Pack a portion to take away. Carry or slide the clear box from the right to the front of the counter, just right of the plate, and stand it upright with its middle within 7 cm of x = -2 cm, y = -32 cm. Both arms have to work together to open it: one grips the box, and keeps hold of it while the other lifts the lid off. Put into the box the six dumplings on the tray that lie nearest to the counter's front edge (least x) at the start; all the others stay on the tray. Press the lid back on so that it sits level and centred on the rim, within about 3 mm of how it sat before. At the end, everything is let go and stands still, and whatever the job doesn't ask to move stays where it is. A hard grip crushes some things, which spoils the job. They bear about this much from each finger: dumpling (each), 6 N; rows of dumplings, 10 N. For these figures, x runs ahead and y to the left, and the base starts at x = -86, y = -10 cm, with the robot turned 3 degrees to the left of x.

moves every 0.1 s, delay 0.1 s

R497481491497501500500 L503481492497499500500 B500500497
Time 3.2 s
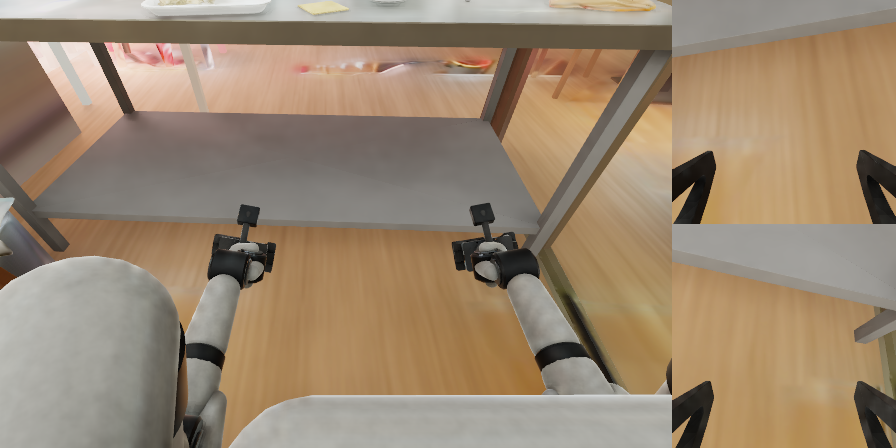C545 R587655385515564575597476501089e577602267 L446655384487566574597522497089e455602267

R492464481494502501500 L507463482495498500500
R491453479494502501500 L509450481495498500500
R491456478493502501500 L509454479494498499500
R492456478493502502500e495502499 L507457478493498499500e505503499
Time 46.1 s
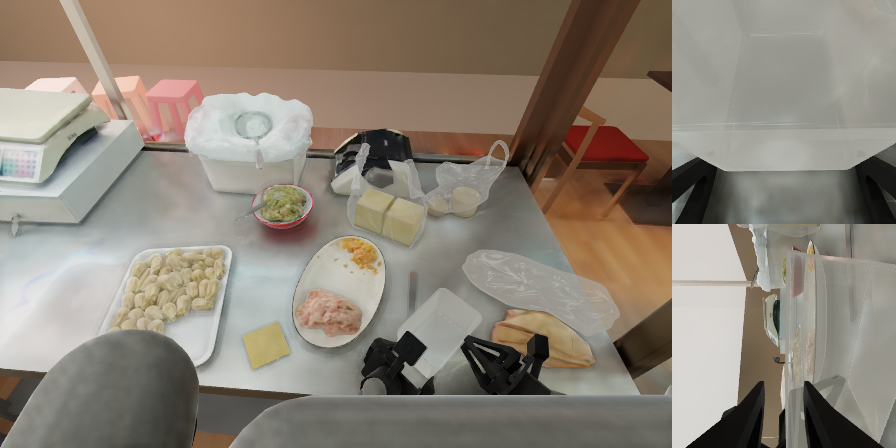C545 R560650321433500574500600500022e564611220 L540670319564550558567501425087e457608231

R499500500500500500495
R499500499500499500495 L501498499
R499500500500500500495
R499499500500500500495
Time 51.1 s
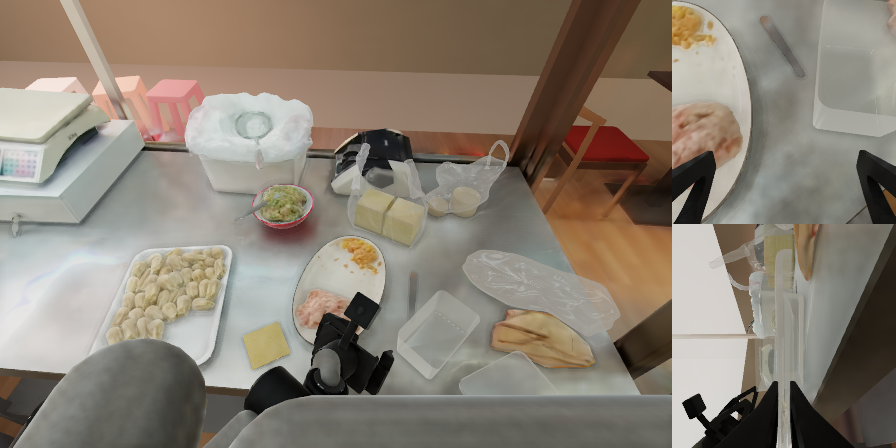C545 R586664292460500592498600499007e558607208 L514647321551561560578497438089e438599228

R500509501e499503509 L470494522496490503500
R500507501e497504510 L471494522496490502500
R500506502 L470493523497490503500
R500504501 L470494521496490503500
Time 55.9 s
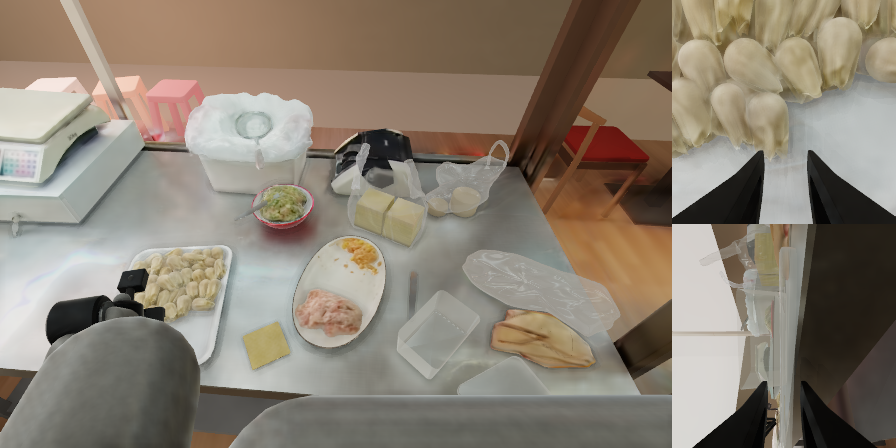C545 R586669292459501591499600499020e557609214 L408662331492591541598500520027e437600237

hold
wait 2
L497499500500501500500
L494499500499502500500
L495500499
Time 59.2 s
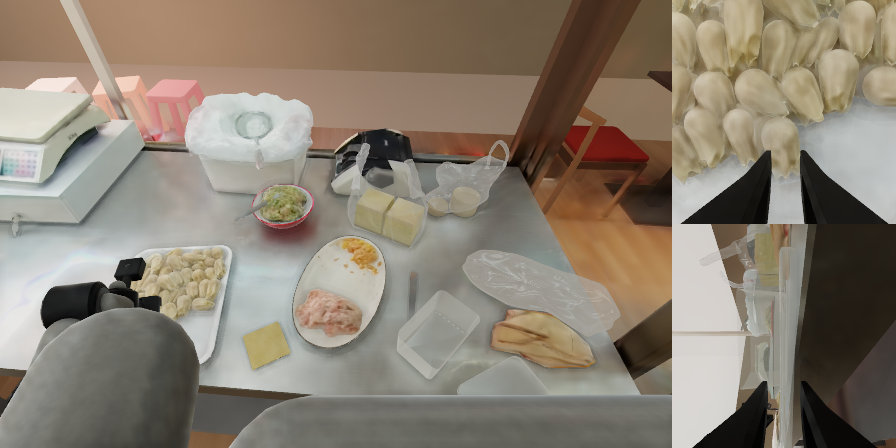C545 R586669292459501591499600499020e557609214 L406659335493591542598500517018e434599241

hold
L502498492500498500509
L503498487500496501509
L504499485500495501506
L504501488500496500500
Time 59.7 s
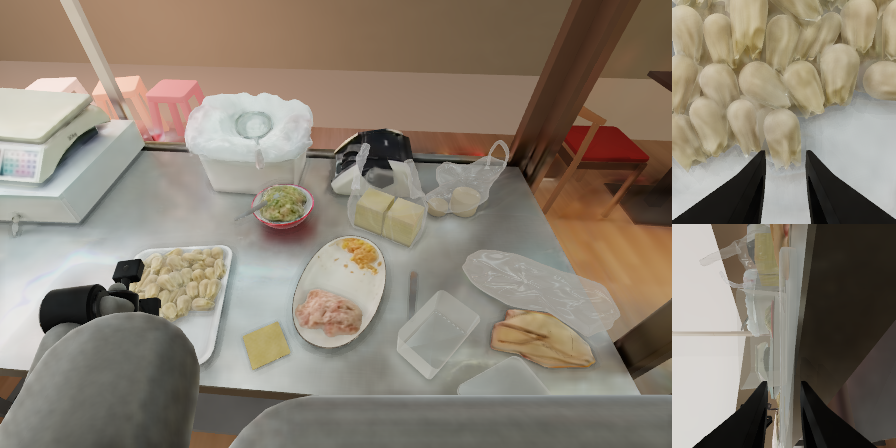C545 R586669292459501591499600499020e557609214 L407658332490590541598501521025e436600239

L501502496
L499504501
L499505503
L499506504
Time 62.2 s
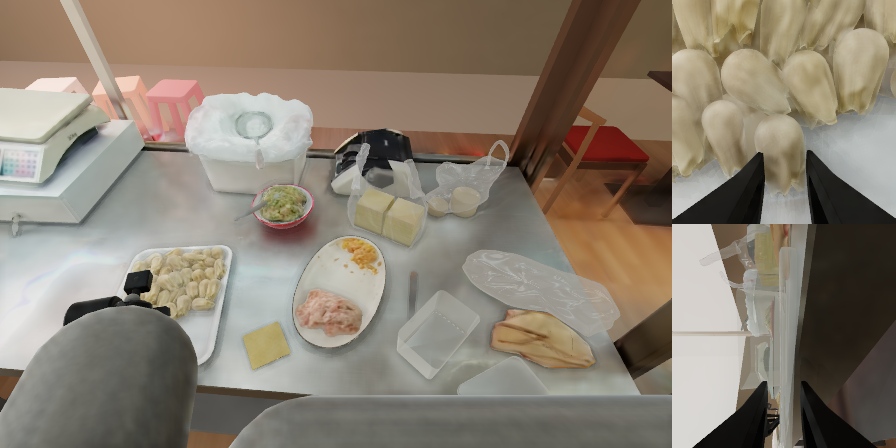C545 R586669292459501591499600499020e557609214 L406668334489591541597501523025e438601242

L500499501500501499492
L500499501500501499492
L501499500500500499495
hold
hold
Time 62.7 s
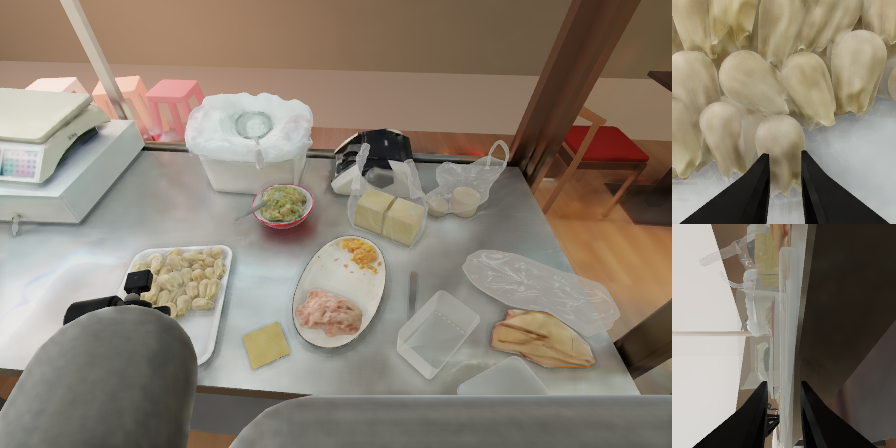C545 R586669292459501591499600499020e557609214 L406668335490591541597501523019e438601242

hold
L499491499
L499482500
L499476501
L499476500
L499485499
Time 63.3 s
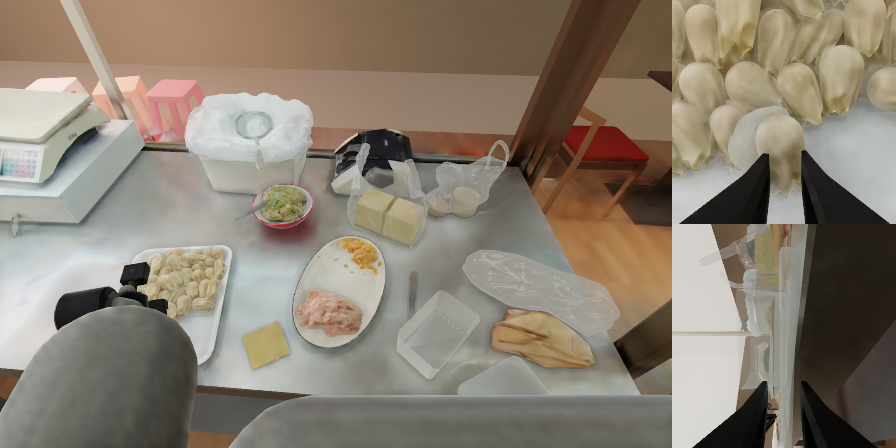C545 R586669292459501591499600499020e557609214 L407660335491590542597499522019e438601242

L498494499
L498499498
L498499498
L498499498
L498499498
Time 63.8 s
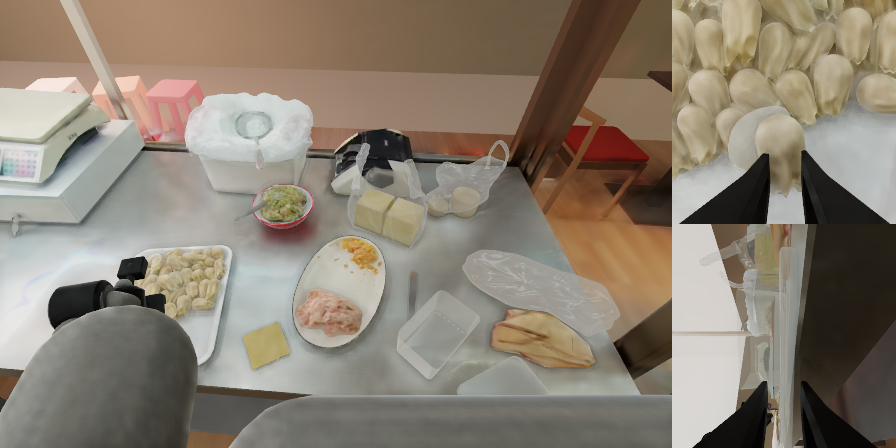C545 R586669292459501591499600499020e557609214 L407658336491590542597500522019e437601242

hold
hold
hold
hold
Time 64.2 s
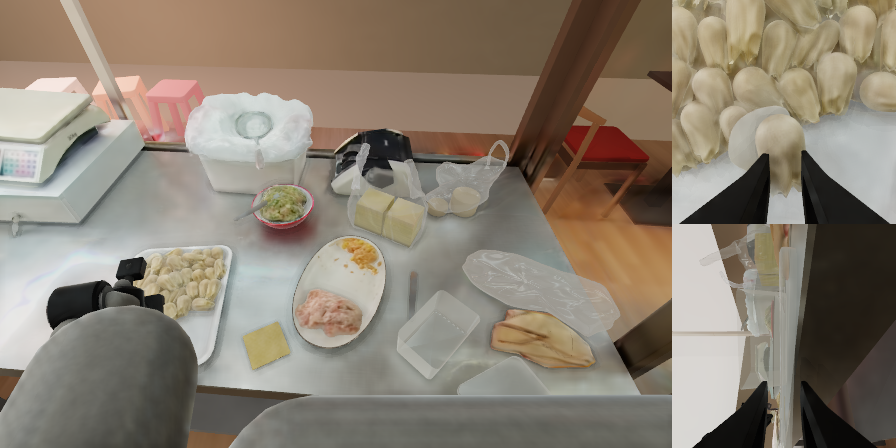C545 R586669292459501591499600499020e557609214 L407658335490590542597500523019e438601242

hold
L511490503
L522481506
L532481511502503500500
L534486512503505500500
L537493511503506499500
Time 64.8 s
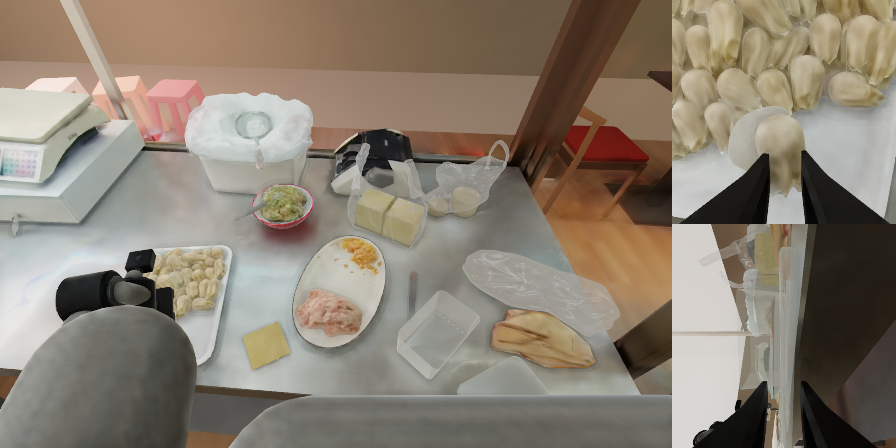C545 R586669292459501591499600499020e557609214 L416652337490590542598502520019e441603242

L538497510503507499500
L537497510503507500500
L536497510504507500500e513507499
L535497510504506500500e514507500
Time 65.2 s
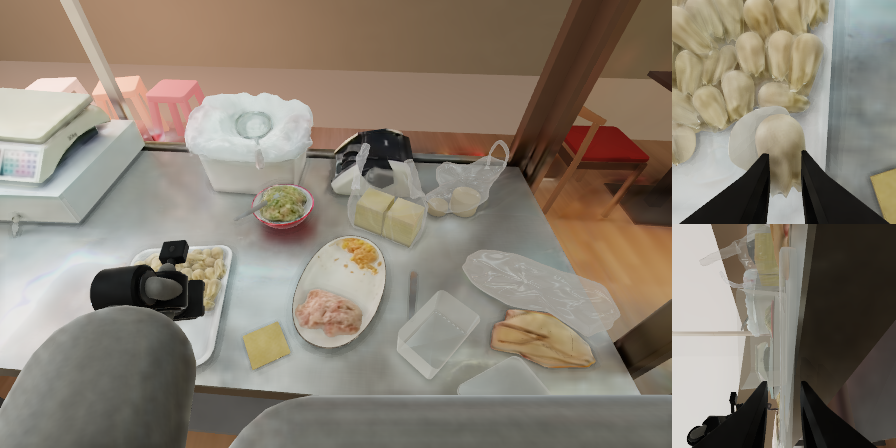C545 R586669292459501591499600499020e557609214 L428651340493589546599501512019e443605242

L539498511504507499500
L539497511504507499500
L535495511505506500500
L535495510505506500500
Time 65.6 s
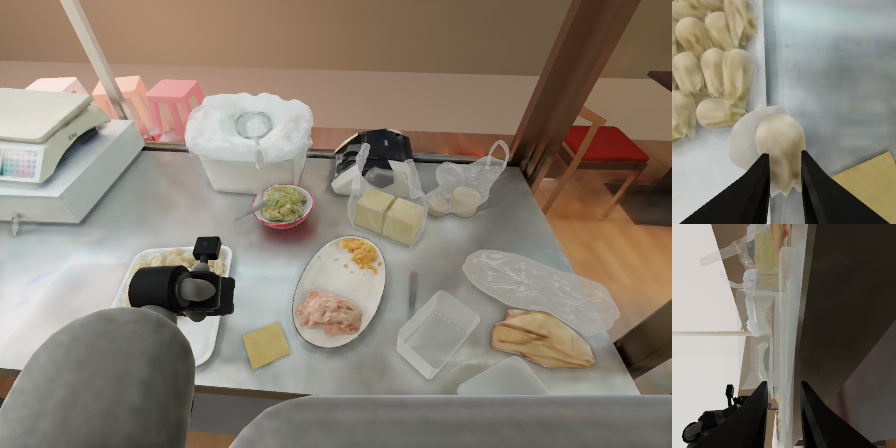C545 R586669292459501591499600499020e557609214 L444650344499587550600501501019e447607242

L536495509505507500500
L536495508504507500500
L536495507504507500500e514505501
L536495507503507500500e515505503
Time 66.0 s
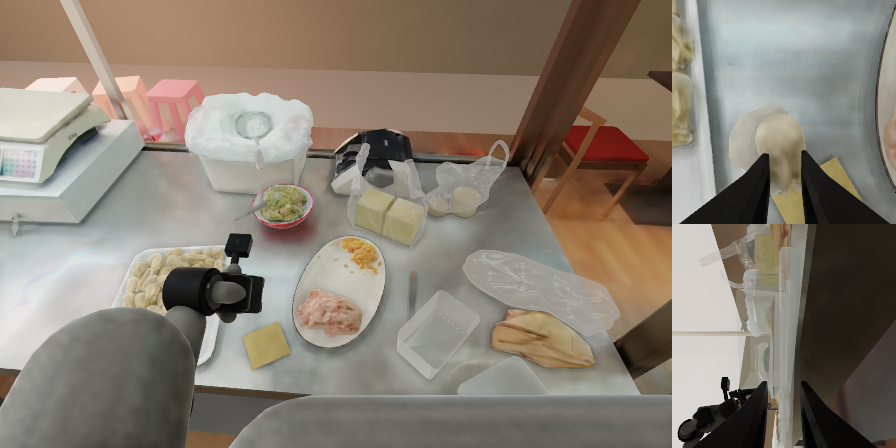C545 R586669292459501591499600499020e557609214 L456650346502585553600502493019e449607243

L541494505502508498500
L540496502500509499500
L536493504501508500500
L535492504501508501500
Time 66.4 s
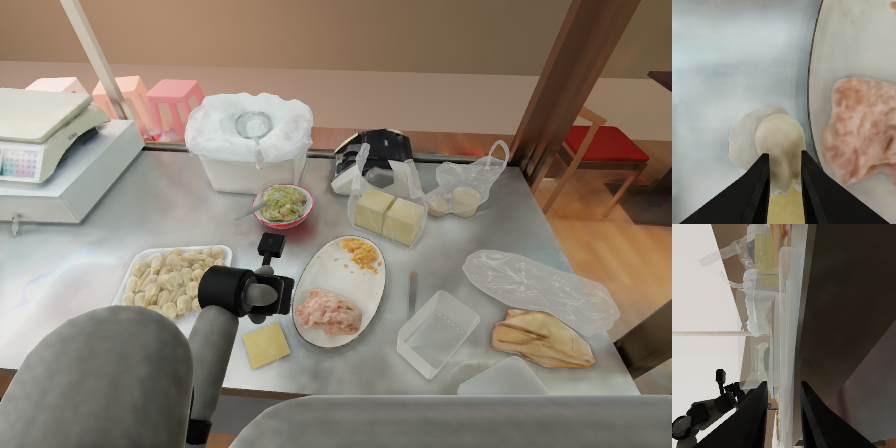C545 R586669292459501591499600499020e557609214 L472649346510584553598500482019e453609244

L536494502500508500500
L536494501500508500500e512502508
L535495500500508501500e513502507
L540495498500509499500
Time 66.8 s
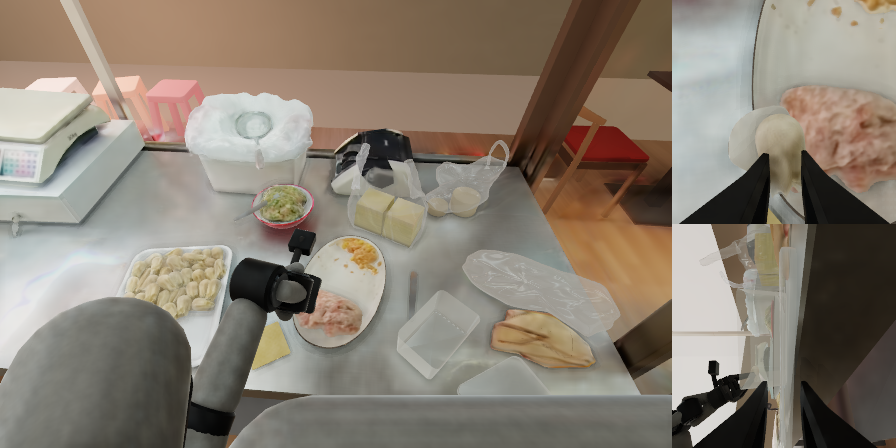C545 R586669292459501591499600499020e557609214 L485648346513585552596502471019e455609248

L539494500501508499500
L536495500500508500500
L537495499500508500500
L536494500501508500500
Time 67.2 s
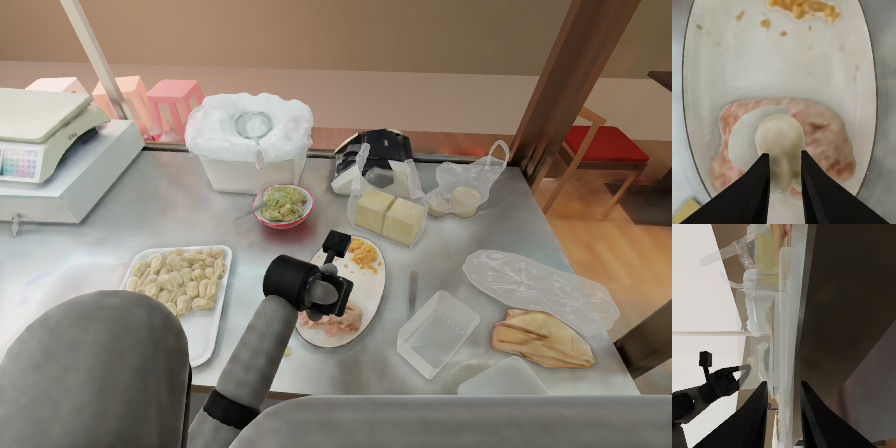C545 R586669292459501591499600499020e557609214 L501647345521585548592501460019e459609251

L536494499500508500500
L536494498500508500500e515500511
L536494499501508500500e517500510
L539496495498509498500
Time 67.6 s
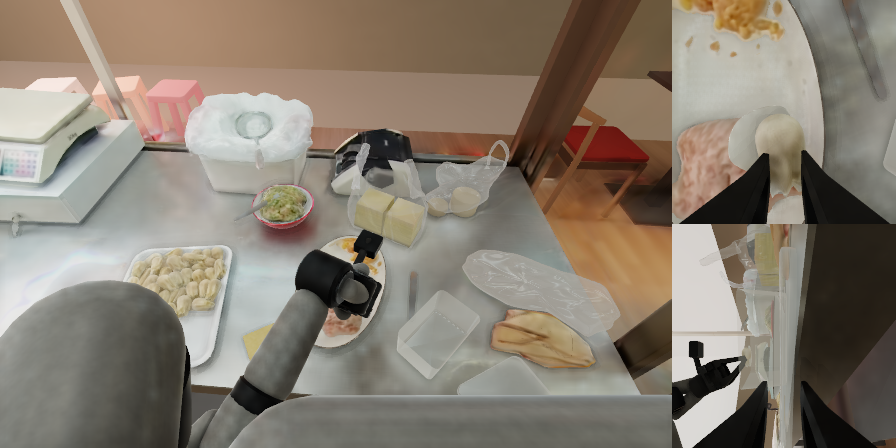C545 R586669292459501591499600499020e557609214 L514646343525585546587502450019e463609255

L538496494496508498500
L538494495496508498500
L541494493496509497500
L540495492495509497500
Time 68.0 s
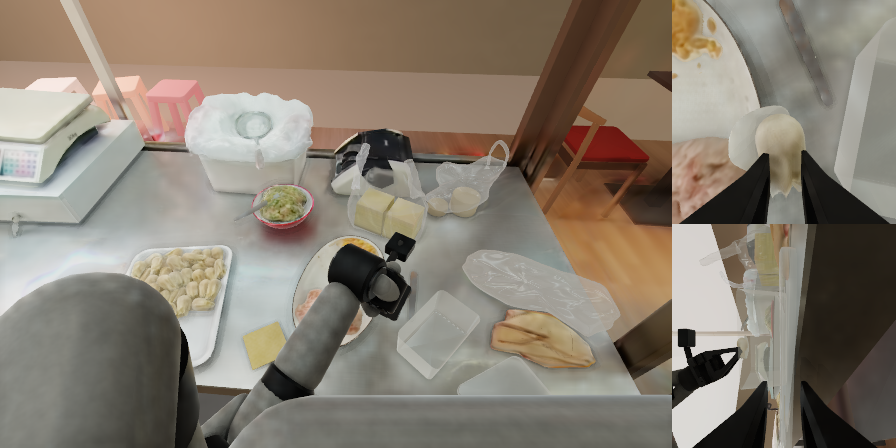C545 R586669292459501591499600499020e557609214 L528646341530587538581498442019e469608260

L539495491495509497500
L540495491495509497500
L539495491495508498500
L526495494497506498500
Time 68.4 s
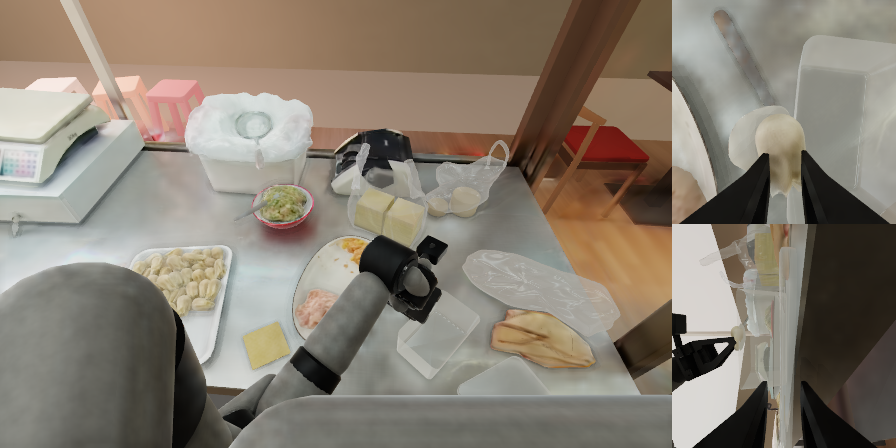C545 R586669292459501591499600499020e557609214 L541646337535589528574492434019e474606266

L523494495498505497500
L522496495498505498500
L525497493497506498500
L521494496498505498500
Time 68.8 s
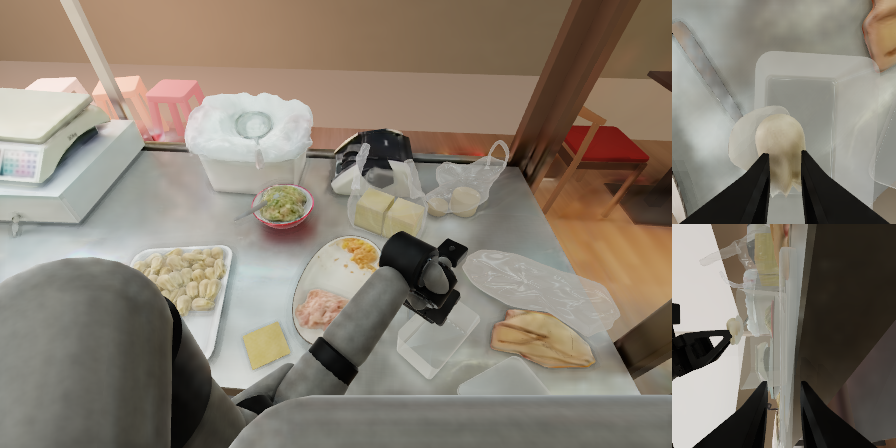C545 R586669292459501591499600499020e557609214 L549646335538590522570488430019e479605269

L516497497498503498500
L514500495498503498500
L513501495499503498500
L512500497499503498500
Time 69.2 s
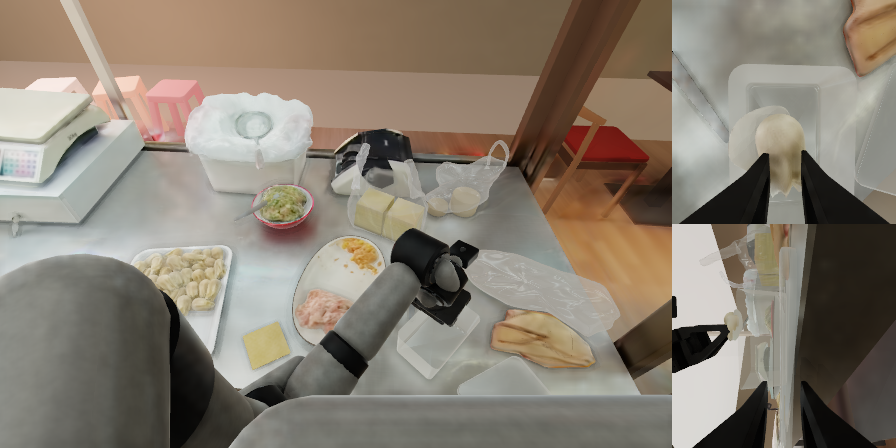C545 R586669292459501591499600499020e557609214 L553647334538590518568486428019e481604271

L513499498500503498500
L513499499500503498500
L512499498500502498500
L508497500
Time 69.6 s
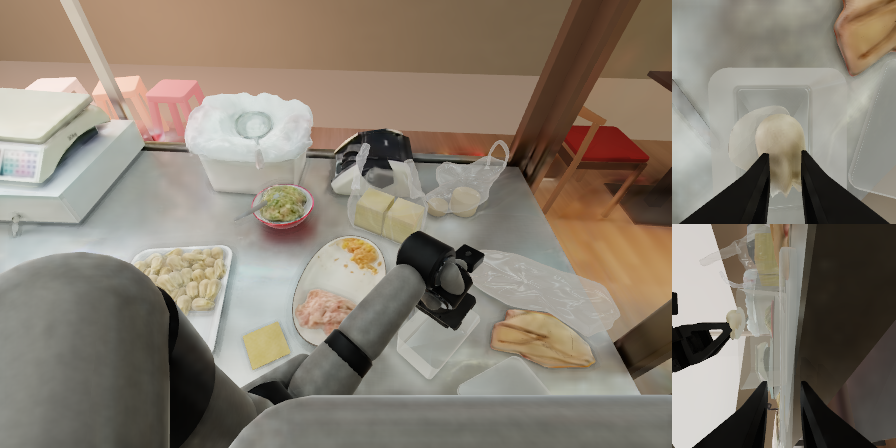C545 R586669292459501591499600499020e557609214 L556649333539591516566484427019e482603272

L507496500
L506496500
L506496500
L506496500
L505497500
